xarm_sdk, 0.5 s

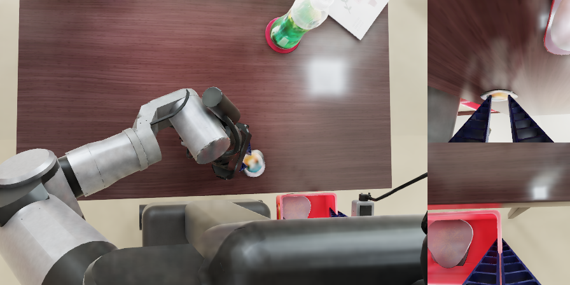R 19 -259 -31, 52 1 -85, 1 -100 0, 5. L 153 -22 14, -19 -50 -84, 93 -36 0, 28. Camera 143 212 865, 6 -18 -98, -2 -98 18
right.set_servo_cartesian([18.9, -259.2, -31.1, -179.7, -31.3, 0.3])
right.set_gripper_position(38)
left.set_servo_cartesian([152.9, -22.5, 14.1, 179.8, 32.4, 68.7])
left.set_gripper_position(227)

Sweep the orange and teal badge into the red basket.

right.set_servo_cartesian([18.9, -259.3, -31.1, -179.7, -31.3, 0.3])
right.set_gripper_position(0)
left.set_servo_cartesian([142.6, -46.9, 13.0, 179.7, 32.2, 65.3])
left.set_gripper_position(222)
